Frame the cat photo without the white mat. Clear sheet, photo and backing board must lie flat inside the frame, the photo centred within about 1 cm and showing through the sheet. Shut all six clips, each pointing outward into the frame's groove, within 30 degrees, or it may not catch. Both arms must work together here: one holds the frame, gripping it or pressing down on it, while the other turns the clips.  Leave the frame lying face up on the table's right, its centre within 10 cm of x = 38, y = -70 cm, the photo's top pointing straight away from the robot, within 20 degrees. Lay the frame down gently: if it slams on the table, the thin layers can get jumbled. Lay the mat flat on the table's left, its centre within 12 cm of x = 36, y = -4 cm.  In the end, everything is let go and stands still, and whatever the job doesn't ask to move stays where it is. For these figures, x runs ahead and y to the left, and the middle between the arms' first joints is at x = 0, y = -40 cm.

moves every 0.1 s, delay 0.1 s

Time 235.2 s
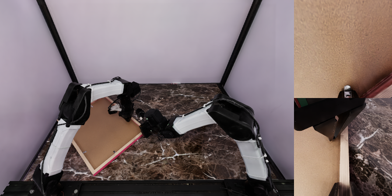C542 R490664375447564556572500569014 L470666387500600496516504599007

L501506499500545499500
L501506498500556498500
L501506498500562498500
L501506497500564498500
L500506497499565499500
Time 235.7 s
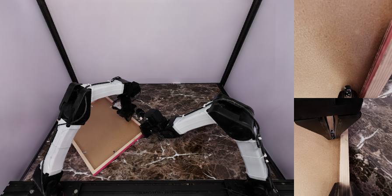C542 R490664375447564556572500569014 L471666388500600497566502575007

L500507497499556499500
L501508497499547500500
L501508497499553499500
L500508497499562499500
L500508497499572499500
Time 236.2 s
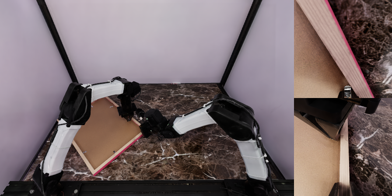C542 R490664375447564556572500569014 L471666388501600497597500524007

L500508497499577499500
L500508497499579498500
L501508497499580498500
L501508496499561498500
L501508497499540499500
